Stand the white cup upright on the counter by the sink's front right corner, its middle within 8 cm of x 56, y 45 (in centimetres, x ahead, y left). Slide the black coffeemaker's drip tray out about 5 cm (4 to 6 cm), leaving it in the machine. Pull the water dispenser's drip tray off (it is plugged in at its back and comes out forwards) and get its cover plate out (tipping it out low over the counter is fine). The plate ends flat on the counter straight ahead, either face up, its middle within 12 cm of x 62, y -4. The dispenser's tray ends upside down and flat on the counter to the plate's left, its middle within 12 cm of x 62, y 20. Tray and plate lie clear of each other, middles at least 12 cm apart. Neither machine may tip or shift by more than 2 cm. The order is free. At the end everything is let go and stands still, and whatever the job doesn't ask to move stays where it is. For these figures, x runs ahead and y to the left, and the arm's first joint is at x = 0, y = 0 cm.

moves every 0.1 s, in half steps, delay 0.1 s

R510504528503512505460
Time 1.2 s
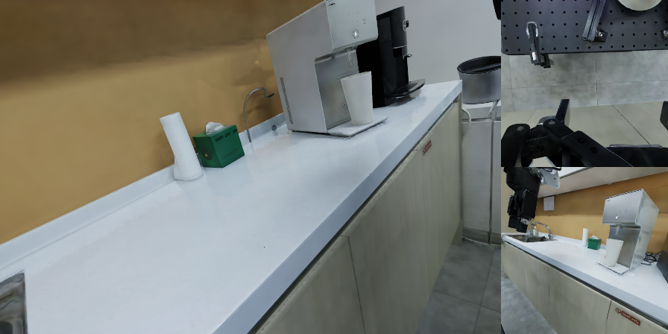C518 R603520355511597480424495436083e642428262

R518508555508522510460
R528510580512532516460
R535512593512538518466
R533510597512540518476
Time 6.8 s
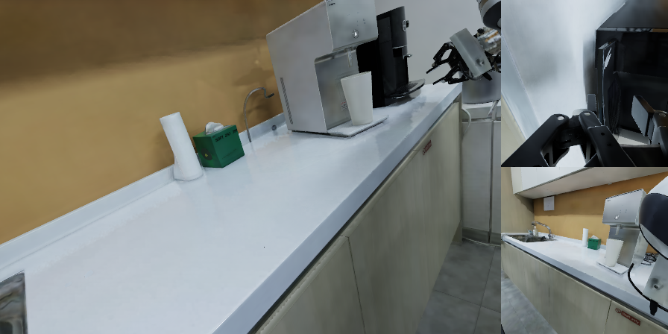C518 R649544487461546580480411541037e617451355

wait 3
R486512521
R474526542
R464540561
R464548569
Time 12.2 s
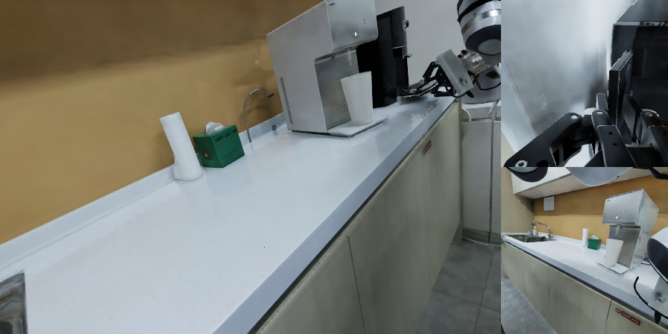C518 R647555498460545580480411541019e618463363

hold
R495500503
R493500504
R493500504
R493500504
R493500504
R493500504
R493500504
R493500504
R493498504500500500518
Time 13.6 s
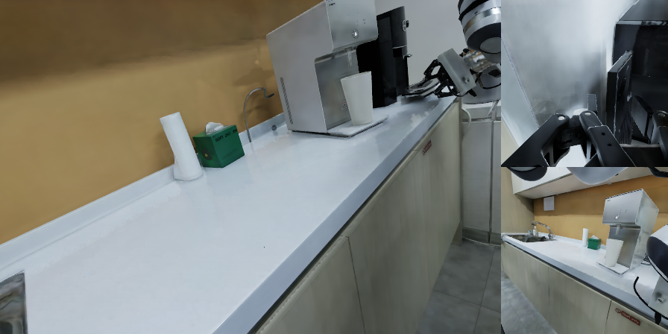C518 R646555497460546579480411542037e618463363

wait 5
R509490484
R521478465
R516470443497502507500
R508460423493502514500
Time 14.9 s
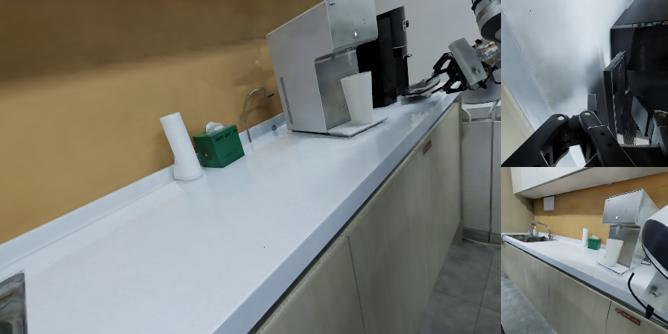C518 R648551487459548578492413549037e619454357

R433454390473510547500
R433456390473510547500
R430456395474510549540
R429458399474512549540
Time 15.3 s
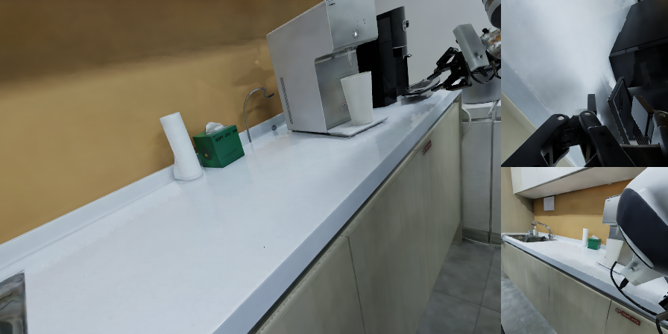C518 R639546473453548574516422561040e618443348

R424460404472512549540
R419462409472512549534
R412462417472512551526
R409464422472512551517
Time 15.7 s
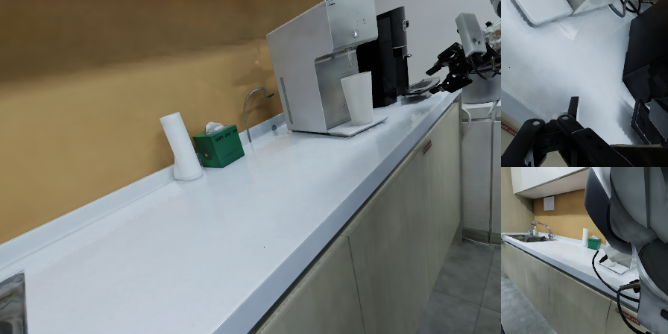C518 R629543463447547570536438569076e618436340

R408466426472512551508
R410466427472512549500
R411466429472512549500
R411466431474514551500
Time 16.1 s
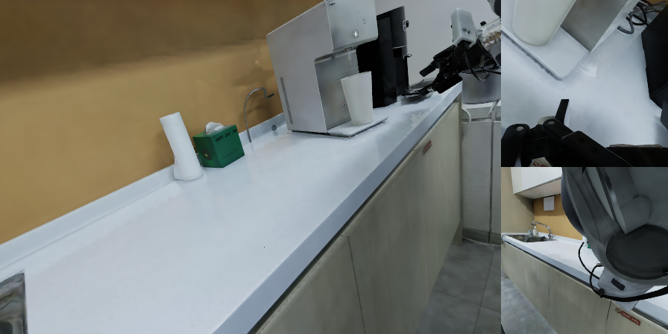C518 R616541455441545567553459574084e617431333

R418466436476514548500
R428468444479514544500
R442468451482512539500
R464470467488510529500
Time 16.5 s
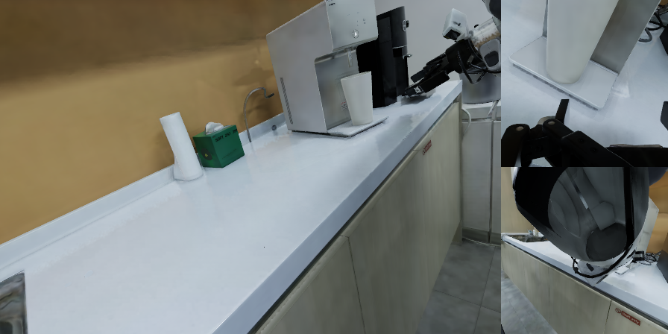C518 R605539448436542565562477575084e617429328

R471472471491510524500
R476474476493510522500
R475476479494508522500
R477476480494508520500
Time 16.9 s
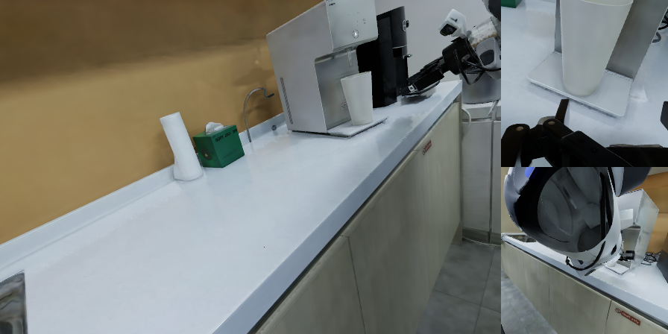C518 R600538444434539564566489575084e617427325

R480476482496508519500
R482476483496508517500
R482476485496508517500
R482476485496508517500
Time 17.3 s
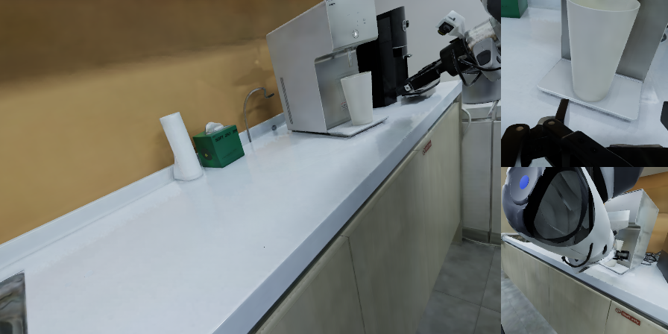C518 R597537442433538564568495574084e617426324

R487478488499506515500
R492480492501506512500
R498480492502504510500
R501480494502504508500
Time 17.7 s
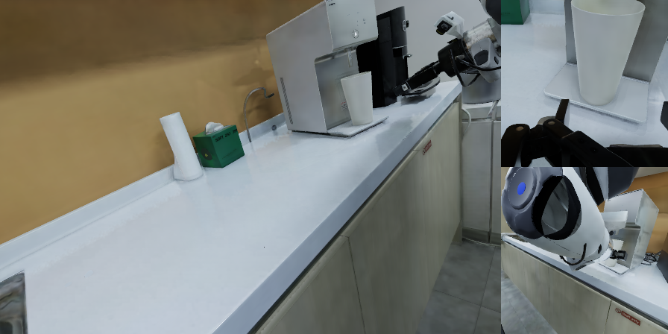C518 R595537442433537564568498573084e617426323

R501480496502504508500
R501480496502504508500
R501482496501504506500
R503488497
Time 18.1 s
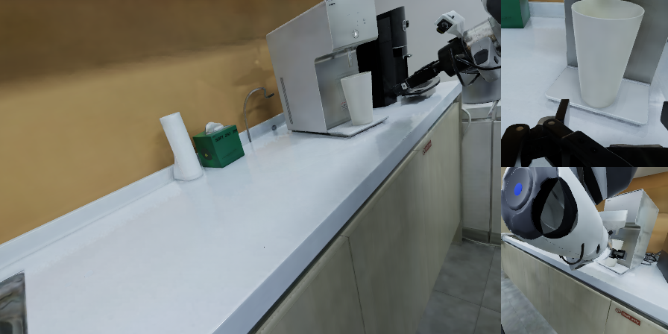C518 R595536441432536565569500572084e617426322

R503492497
hold
hold
R498504502
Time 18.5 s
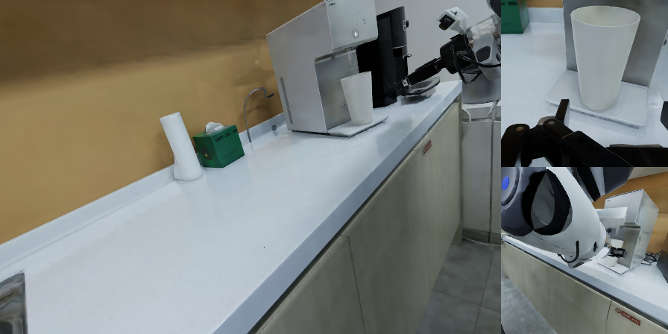C518 R595534441433534566570500572084e617425321

R498504502
R501504504
R501504504
R501504504
R501504504
R501504504
R501504504
R485518518
R470534531
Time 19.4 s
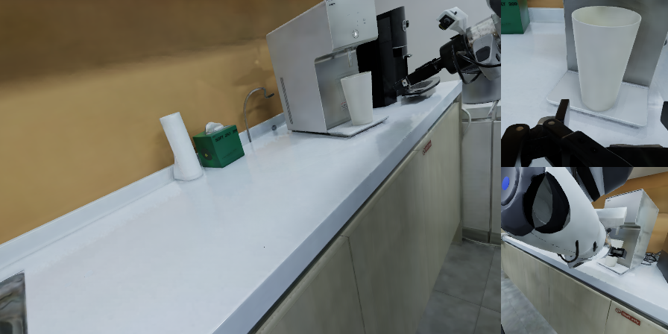C518 R595534441433534566570500571084e617425322

R456548544
R448558554
R445560559502496498500
R446560563503496495500
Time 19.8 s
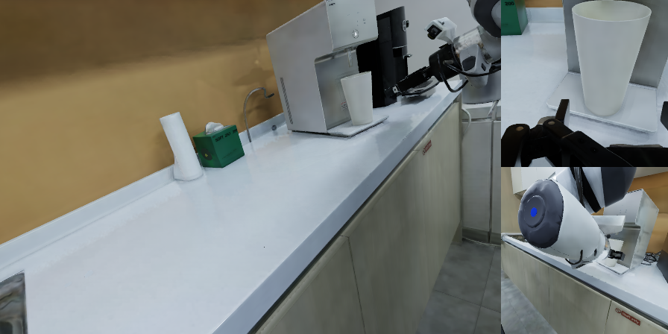C518 R588539445433534566570503571084e614428327

R448550562503496495500
R449540564505496495500
R464528549503496495500
R467520546503498495500
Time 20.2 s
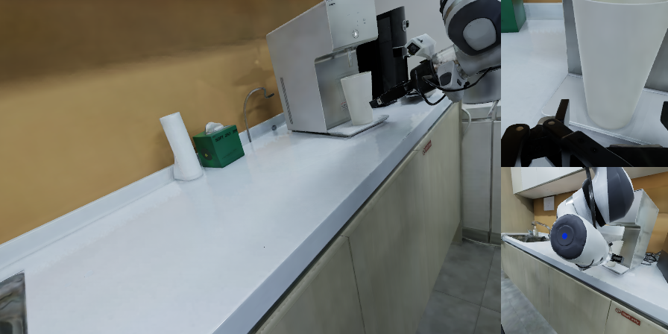C518 R581544452432534565569502572084e610433334

R471516543
R472514541
R478514531
R480516529
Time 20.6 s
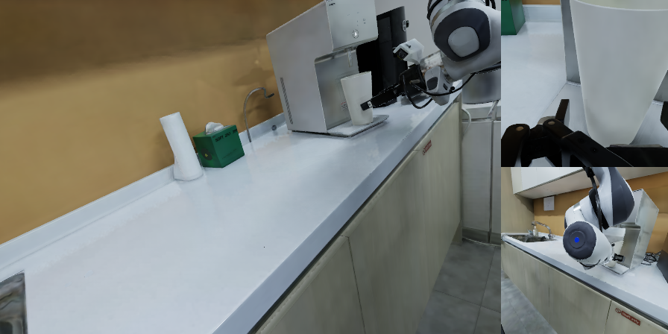C518 R577545456431533565569501573084e608435337

R483516526
R483514526
R483514526
R483514526
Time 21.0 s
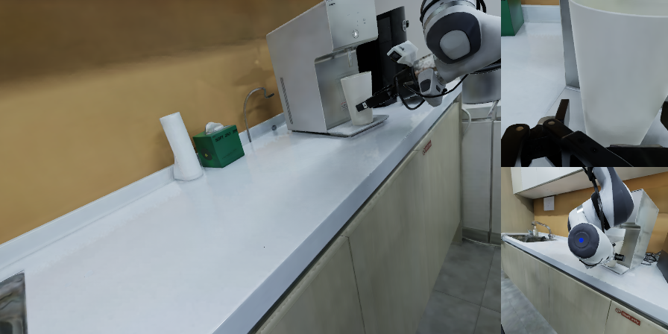C518 R575545458431533565569501573084e607436339

R483516526
R487516523
R490516519
R495514513
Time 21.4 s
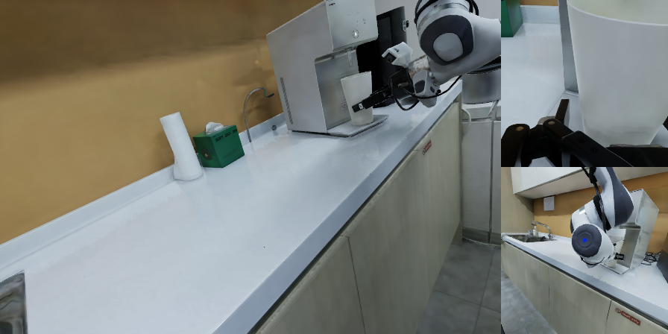C518 R573545460431533565568500573084e606437340

R496512511
R498512511
R498510509
R497508507
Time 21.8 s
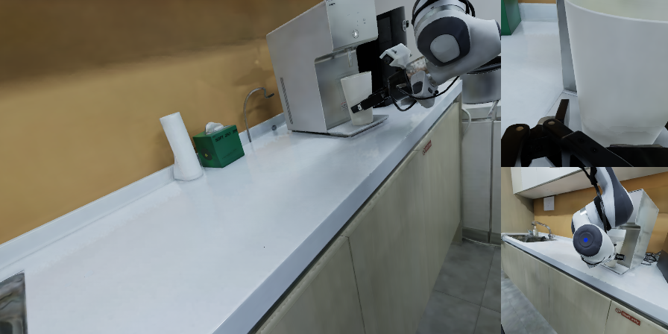C518 R572546461432534565569500572084e605438340

R501504504
R503502503
R504498501
R504498499
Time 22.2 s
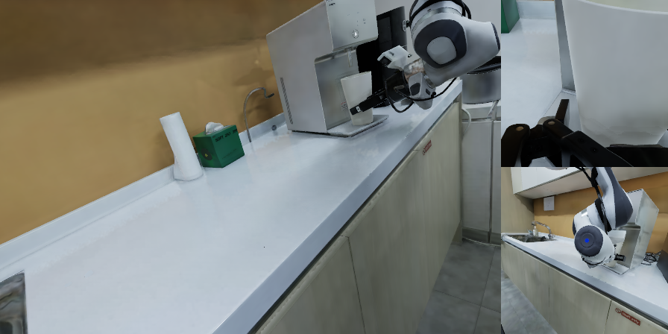C518 R572547462432535565569500572084e605438341

hold
hold
R497498497
R497498497
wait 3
R502498498502500500460
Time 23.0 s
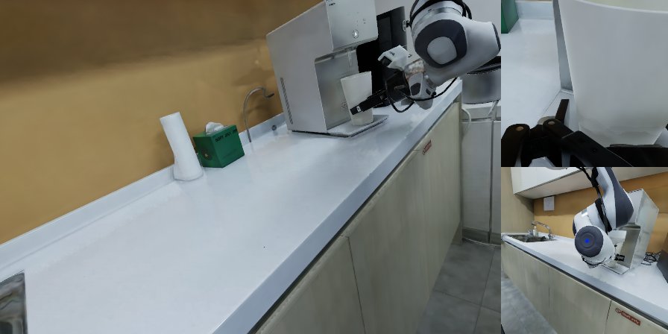C518 R572547462432535565569501572084e605438341

R502498498502500500460
R502498498502500500460
R502498498502500500460
R502498498502500500460
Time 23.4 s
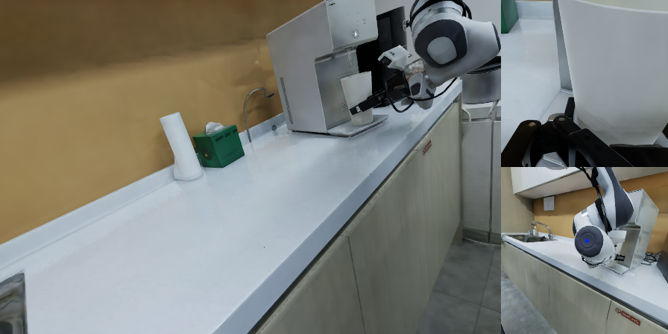C518 R572547462432535565569501572072e605438341

R502498498502500500460
hold
hold
hold
hold
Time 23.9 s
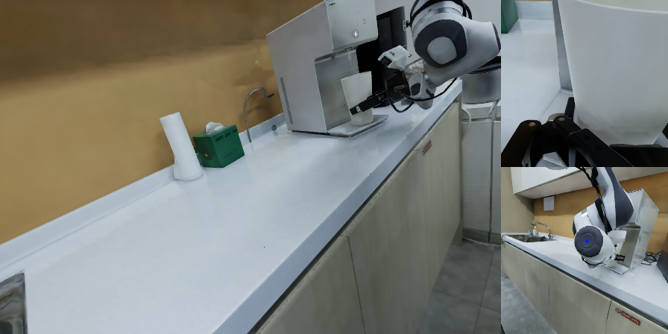C518 R573547462432535565569500572072e605438341

hold
hold
hold
hold
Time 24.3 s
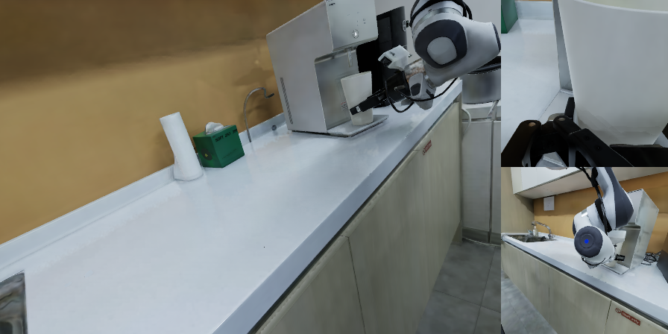C518 R573547462432534565569500572072e605438341

hold
R500488492
R501478487498498500490
R480476465498494502490
R460474447500488500490
R438472432500484500490
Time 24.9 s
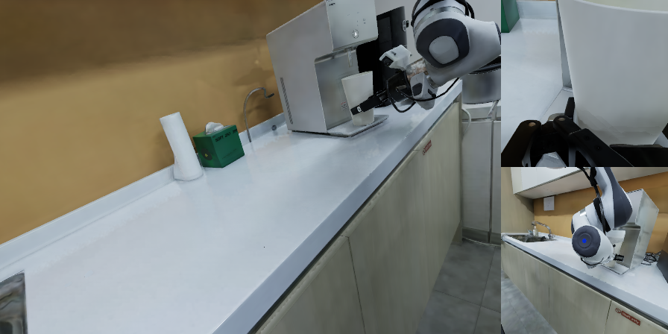C518 R572547460432535565569500572072e605437340

R424472422500482502490
R419470419500482502490
R421468421500482502490
R424468422502482502490
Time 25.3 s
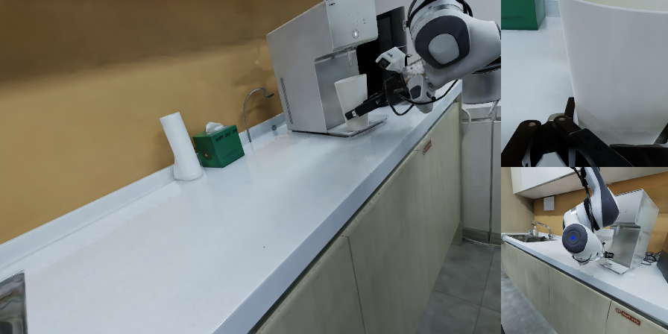C518 R563547449428535560564500577072e605434335

R426466424502482502490
R428468424502482502490
R428468426501484504490
R428470426501484504490
